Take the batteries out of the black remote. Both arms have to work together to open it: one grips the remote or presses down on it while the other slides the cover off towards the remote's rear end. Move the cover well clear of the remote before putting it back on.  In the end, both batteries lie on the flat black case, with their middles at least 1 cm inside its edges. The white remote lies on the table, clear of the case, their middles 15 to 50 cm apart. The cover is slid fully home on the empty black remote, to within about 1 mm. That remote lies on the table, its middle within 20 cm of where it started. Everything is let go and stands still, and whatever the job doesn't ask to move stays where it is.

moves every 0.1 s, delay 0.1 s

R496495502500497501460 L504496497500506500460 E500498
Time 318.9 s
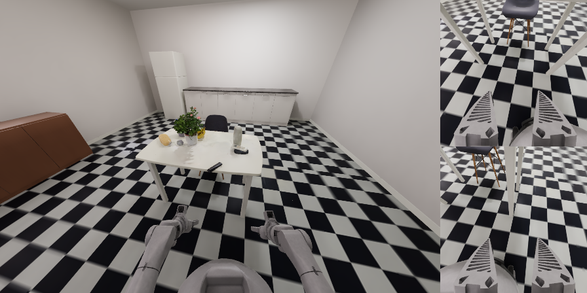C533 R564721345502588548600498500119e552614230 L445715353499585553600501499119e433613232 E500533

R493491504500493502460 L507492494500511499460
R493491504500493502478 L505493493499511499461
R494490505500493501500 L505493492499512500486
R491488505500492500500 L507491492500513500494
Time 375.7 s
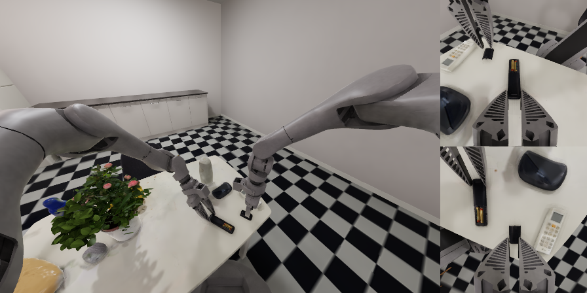C533 R535665341500600499549501587024e588525317 L487671340547584474452500412034e426528321 E500533

hold
hold
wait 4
R491501497e494501502
R470501489501500500500e483504507
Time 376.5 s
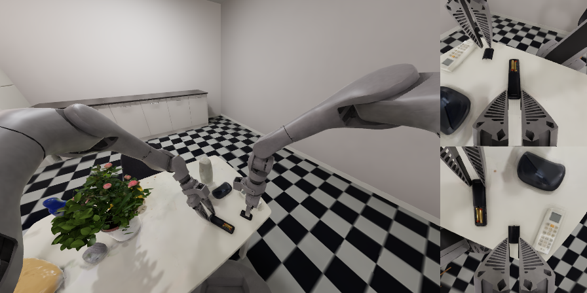C533 R535665342500600500549500587024e586526318 L487671340547584474452500412034e426528321 E500533

R448502475e470508511
R439503462e463511511
R446503458e465512509
R465502467e475509505
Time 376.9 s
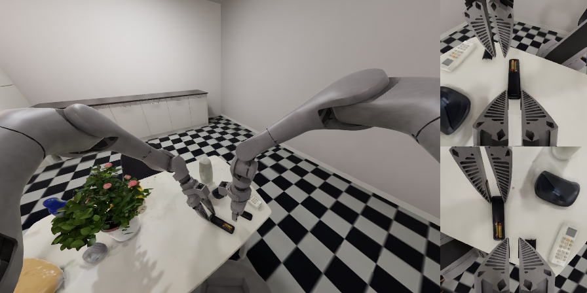C533 R513664331500600501549499587024e577528321 L487671340547584474452500412034e426528321 E500533

R485503482e488505502
R495502493
R498502496
R499502496
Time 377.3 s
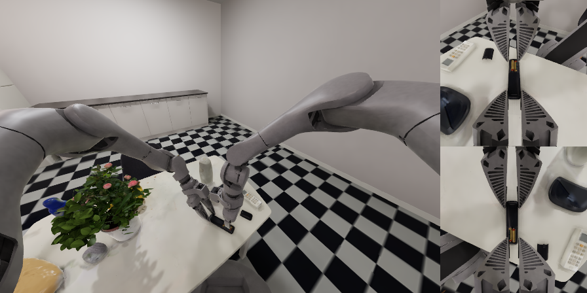C533 R510664327500600501548499588024e572529322 L487671340547584474452500412034e426528321 E500533

R499502496
R499502497
R500501498
R500501498
hold
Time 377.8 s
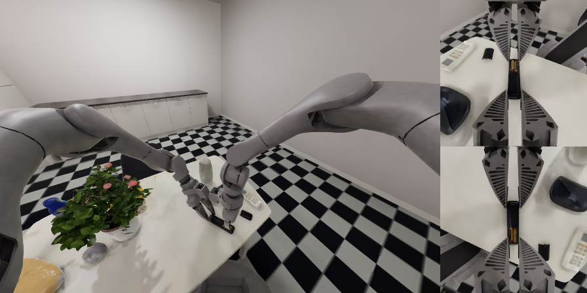C533 R509664327500600500549500587024e572529322 L487671340547584474452500412034e426528321 E500533

hold
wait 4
R499503501
R498505501
R497506502
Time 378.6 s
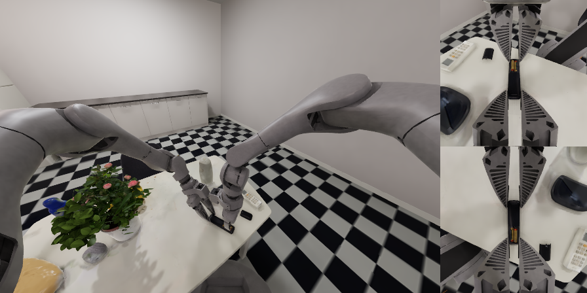C533 R509666326500600500549500587024e572530322 L487671340547584474452500412034e426528321 E500533

R497506503
R498506503
R498505504
R499503504
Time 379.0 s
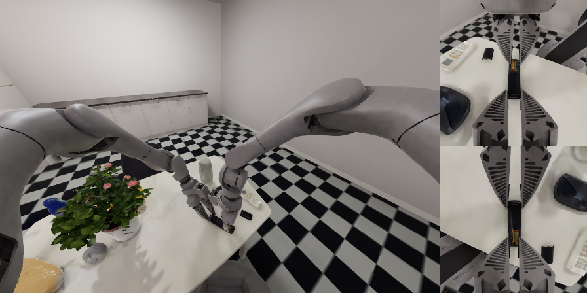C533 R508668326500600500549500587024e571532322 L487671340547584474452500412034e426528321 E500533

R499503504
R500504504
R500504504
R499503503
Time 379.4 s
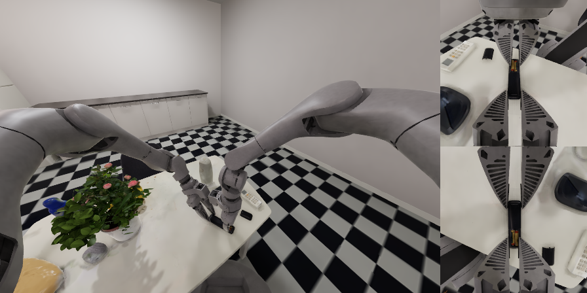C533 R508669326500600500549500587024e570533322 L487671340547584474452500412034e426528321 E500533

R499502503
R500502504
R500503504
R500503504
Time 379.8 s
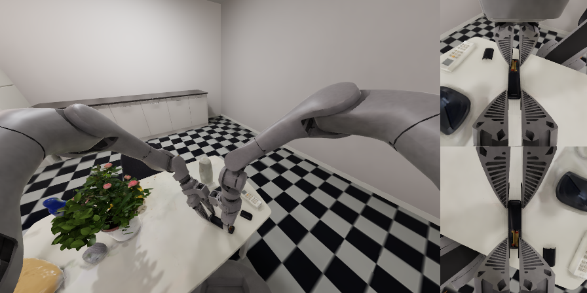C533 R508670326500600500549500587024e570533322 L487671340547584474452500412034e426528321 E500533

R500502504
R500501503
R500501503
R500501503
R500501503
R500501503500499500492
R500501503500499500492
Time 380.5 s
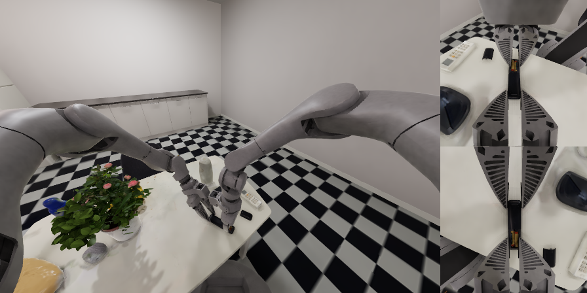C533 R508670327500600500549500587022e570534322 L487671340547584474452500412034e426528321 E500533

R499500502500500500487
R499500501500500500488
R499501501500500500489
R499500501500500500493
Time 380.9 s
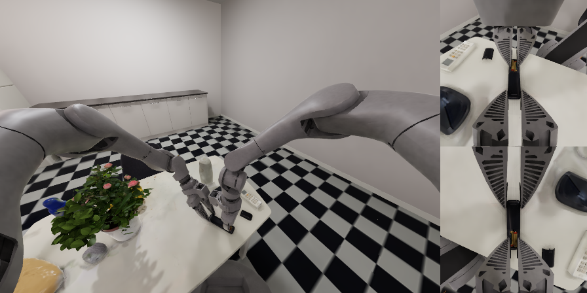C533 R509670327500600500549500587018e570534322 L487671340547584474452500412034e426528321 E500533

R499500501500500500493
R499499500500500500493
R499498501
R499497501
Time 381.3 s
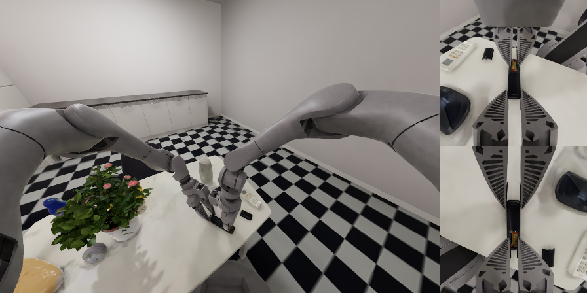C533 R509670327501600500549500587018e570533322 L487671340547584474452500412034e426528321 E500533

R499496501
R499496501
R499495501
R499496501
R499497501
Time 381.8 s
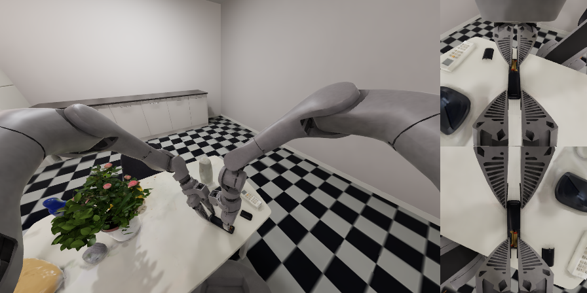C533 R508669327501600500549500587017e570533322 L487671340547584474452500412034e426528321 E500533

R499497501
R499497501
R499498502
R499499502
hold
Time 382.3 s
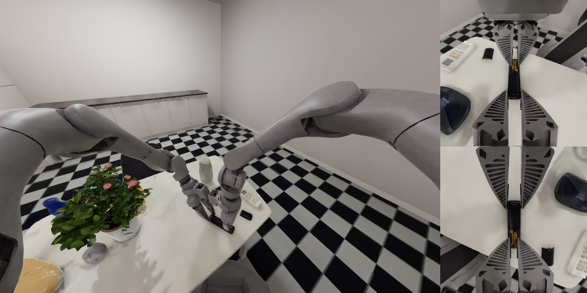C533 R508669327501600500549500587017e570533322 L487671340547584475452500412034e426528321 E500533

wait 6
R500501501500500500506
R500502500
R500503500
R500503500
R500503500
R500502500500500500514
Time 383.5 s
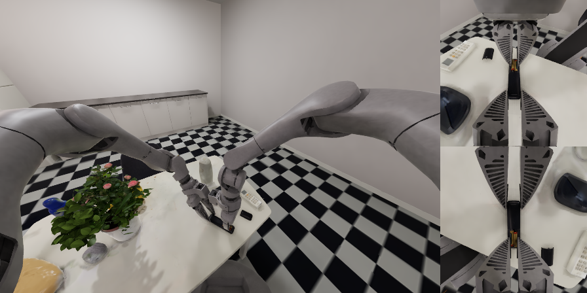C533 R508669327501600499549500587017e570533322 L487671340547584475452500412034e426528321 E500533

R500502500500500500508
R500503499
R501502498
R501501498
